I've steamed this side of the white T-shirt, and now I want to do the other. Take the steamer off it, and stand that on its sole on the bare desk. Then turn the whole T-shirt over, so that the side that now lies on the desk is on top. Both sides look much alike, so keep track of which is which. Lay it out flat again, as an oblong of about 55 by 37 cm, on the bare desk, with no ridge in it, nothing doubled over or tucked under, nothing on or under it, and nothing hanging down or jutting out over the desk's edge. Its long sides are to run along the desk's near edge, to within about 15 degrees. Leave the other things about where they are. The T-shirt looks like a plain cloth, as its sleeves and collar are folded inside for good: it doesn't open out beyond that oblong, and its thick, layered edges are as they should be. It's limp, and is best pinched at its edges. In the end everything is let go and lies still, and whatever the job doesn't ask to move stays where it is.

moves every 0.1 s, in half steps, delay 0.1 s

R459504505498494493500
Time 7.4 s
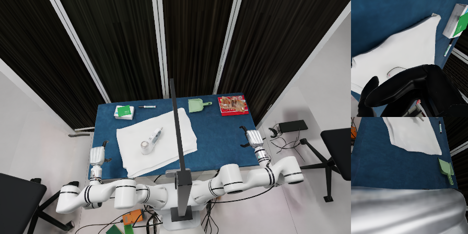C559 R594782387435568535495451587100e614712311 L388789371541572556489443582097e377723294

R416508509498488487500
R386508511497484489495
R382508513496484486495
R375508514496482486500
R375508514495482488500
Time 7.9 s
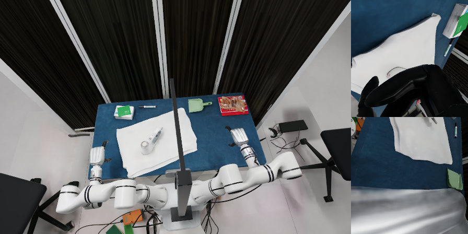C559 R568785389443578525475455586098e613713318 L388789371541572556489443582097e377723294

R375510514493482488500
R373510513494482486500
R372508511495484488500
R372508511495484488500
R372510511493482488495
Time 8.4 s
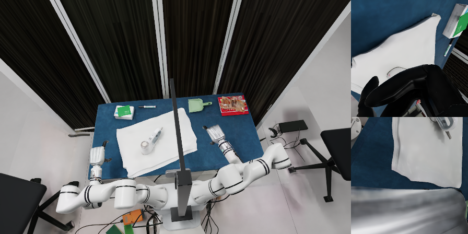C559 R537788393454588514456464582098e606720333 L388789371541572556489443582097e377723294

R370510510493482488495
R371508508493482488500
R371508508493482488500
R372508511496482486500
R372508511496484484500
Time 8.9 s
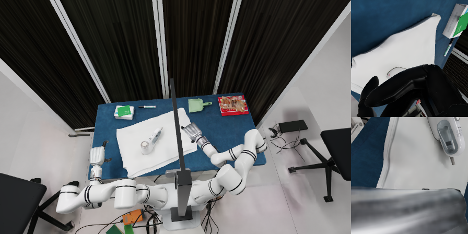C559 R505791396466594503439476575092e585725354 L388789371541572556489443582097e377723294

R372508511494484484500
R372508509494482484500
R374508509496480484495
R373510507496482484495
R373510507494482484500
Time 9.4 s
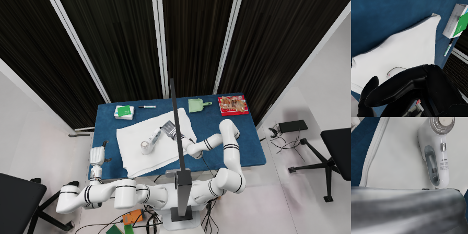C559 R477794400481598497427488567089e558721366 L388789371541572556489443582097e377723294

R374510505494482484500
R395506503496484486500
R413506498495488490500
R452504499497494495500
R483502495
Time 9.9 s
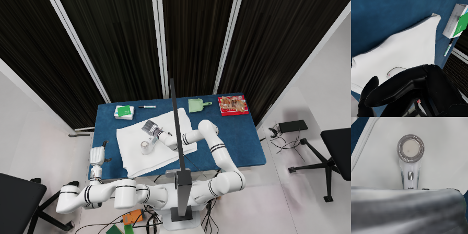C559 R450795402494599492418500557087e533716365 L388789371541572556489443582097e377723294

hold
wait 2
R500522500500500500495
R500544500500500500495
R501560496498500499494
R501562498
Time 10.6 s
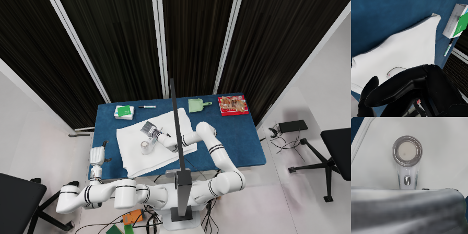C559 R450803402494599492418500557080e531720364 L388789371541572556489443582097e377723294

R501552498
R501540498
R501520498500500500460
R501508498500500500460
R500502500500500500460
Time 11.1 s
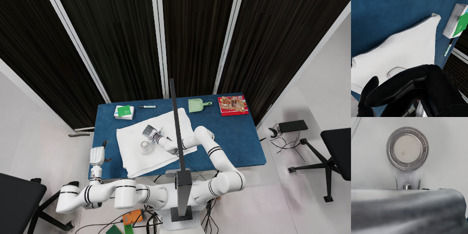C559 R450811401494599491418500557035e530727362 L388789371541572556489443582097e377723294

R502500501500500500468
R500500500500500500478
R500500500500500500477
R500500500500500500477
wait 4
R500474500
R500450500
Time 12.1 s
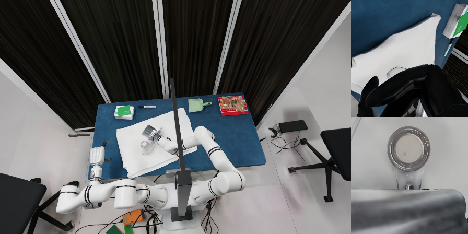C559 R451810401495599490418501557028e532725363 L388789371541572556489443582097e377723294

R523428507502504501490
R549420512503508503490
R582448513504512501490
R602478513502514501490
R612494510502514501490
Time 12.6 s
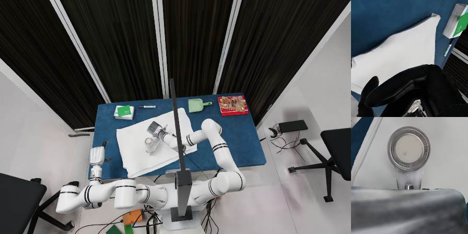C559 R466799400494599490421502562028e542715366 L388789371541572556489443582097e377723294

R610492509504514501490
R608492508504514501490
R608494508502514501490
R607492510502514501490
R609492511504514501490
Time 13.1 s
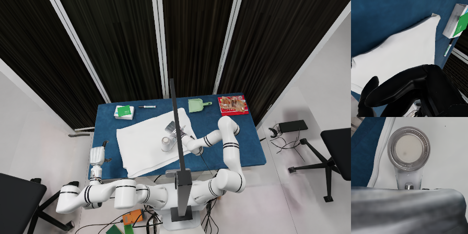C559 R494799400493599491429501571028e562713366 L388789371541572556489443582097e377723294

R610494509504514499490
R610494507502514499490
R608492507502514501490
R608494507502512501490
R609496505502512501490
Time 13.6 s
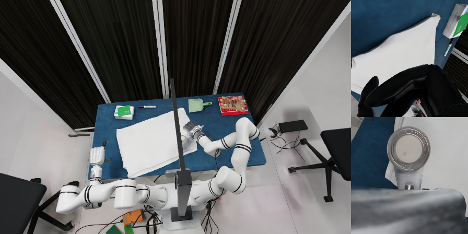C559 R522799401492599492438501579028e582709358 L388789371541572556489443582097e377723294

R609494505502512499490
R609494505502512499490
R608496507502514499490
R611496505502514499490
R613494506504512499490
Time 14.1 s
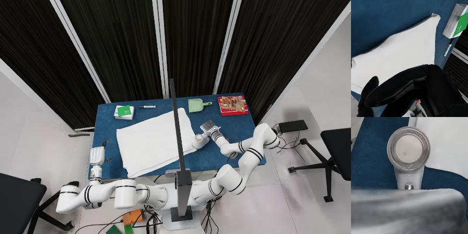C559 R550799401490599493448501586028e598703345 L388789371541572556489443582097e377723294

R613496506502512499490
R613496506503512497490
R611494505503512497490
R611494505503512497490
R613494506503512497490
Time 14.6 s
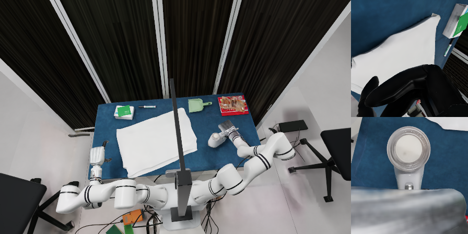C559 R578799401489599494459501591028e607700331 L388789371541572556489443582097e377723294

R610492507503512497490
R600512506503510497490
R588530507503508497490
R547548503
R515552504
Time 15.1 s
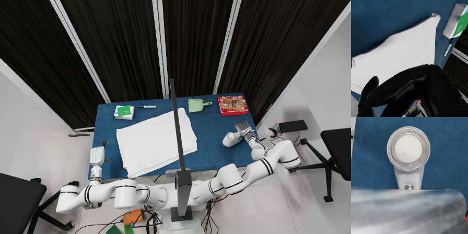C559 R601805401491599495467501594028e610703325 L388789371541572556489443582097e377723294

R496542505
R498528506
R500508508
R500498506
R501498504
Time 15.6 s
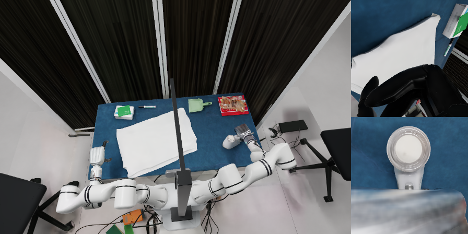C559 R601812401490599496467501594028e611710325 L388789371541572556489443582097e377723294

R501498504
R499496504
R499496502
hold
R501498502
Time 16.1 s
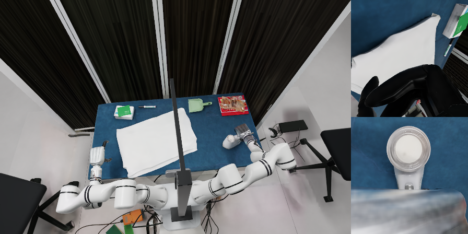C559 R601812401490599496467500594028e611711325 L388789371541572556489443582097e377723294

R501498502
R499498502
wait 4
R499498502500500500540
R499498502500500500540
R500500500500500500533
R500508494498500499512
R500508494498500499507
R500506494
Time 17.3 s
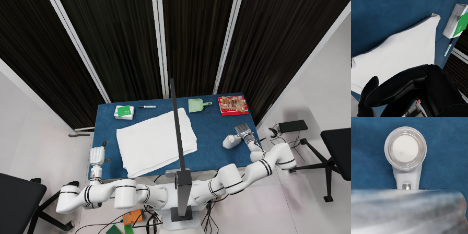C559 R601811402491600497467499594061e611710325 L388789371541572556489443582097e377723294

R501504496
hold
R500468500
R500432500
R485402502499500502500
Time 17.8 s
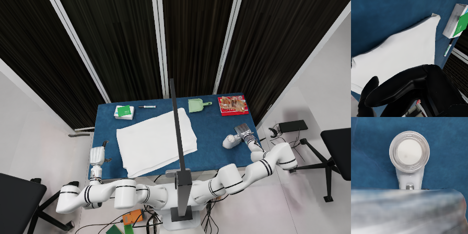C559 R600808401490599496467501594061e610707325 L388789371541572556489443582097e377723294

R467392499
R428438491498498508500
R394486486497498512500
R375514478495498517500
R376518481495498517500
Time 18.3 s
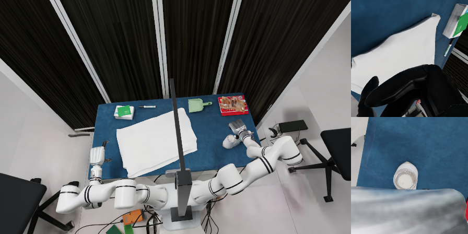C559 R580795398483598493465500594061e606694328 L388789371541572556489443582097e377723294

R379520479494498515500
R375520480495498517500
R375520480495498517500
R377520479494496515500
R377522479494496515500
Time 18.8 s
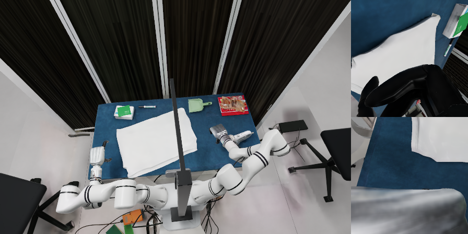C559 R549800392470595487462501593062e601706341 L388789371541572556489443582097e377723294

R377526479496498515500
R387548482496498513500
R399570483497498512500
R432584489
R457586492
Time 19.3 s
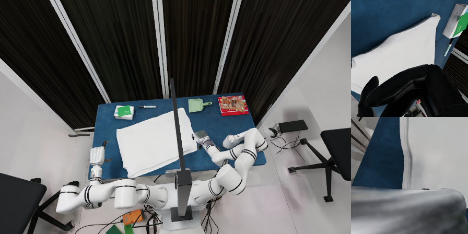C559 R523814388461591483461500592062e590727352 L388789371541572556489443582097e377723294

R478570498
R484552497
R492526500
R497508497
hold
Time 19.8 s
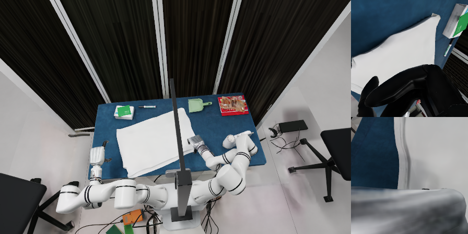C559 R519825388461591483461500592062e584739352 L388789371541572556489443582097e377723294

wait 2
R501508502500500500507
R502516501500500500507
R501512498500500500506
R499506498498500499505
R501504498498500499505
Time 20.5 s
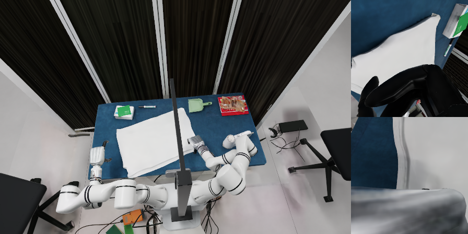C559 R519827388461591484461499592064e584740351 L388789371541572556489443582097e377723294

R501504496
R501504496
R501504496
R501504496
R501502498
R501502498
R501502498
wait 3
R501500498498500499481
R501498498498500499481
R501500496500498500472
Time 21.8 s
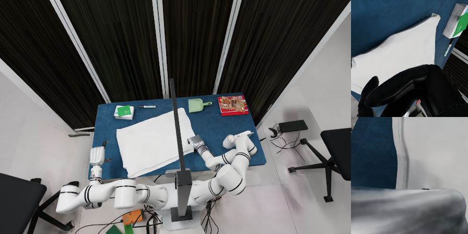C559 R519827388461591483461500592052e584740351 L388789371541572556489443582097e377723294

R501500498500500500481
R502502501500500500475
R501500504502500501484
R501500504502500501484
R499500502500500500490
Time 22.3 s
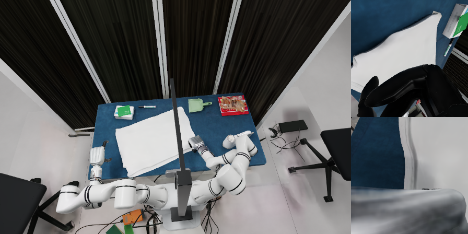C559 R520828387461591483460500592010e584740351 L388789371541572556489443582097e377723294

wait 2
R499498504
R499498504
R499498504
R497498503
hold
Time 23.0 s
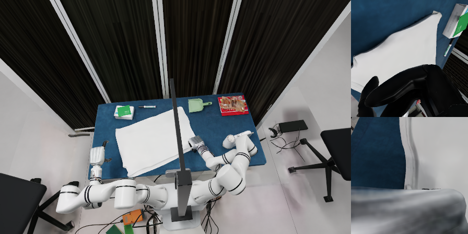C559 R519828387461591483460501592008e584740351 L388789371541572556489443582097e377723294

hold
hold
hold
R498494485499502504497
R496488470498504508497
R494490455495504511497
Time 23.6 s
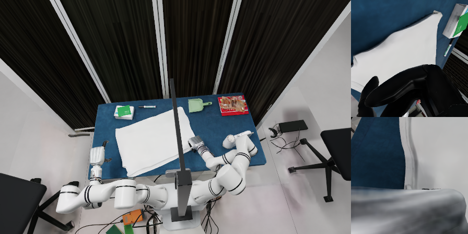C559 R519826385459589483462500592008e585741350 L388789371541572556489443582097e377723294

R492492450495504511497
R491496445495504511497
R490500443495502511497
R490504443495502511497
R490504443495504511497
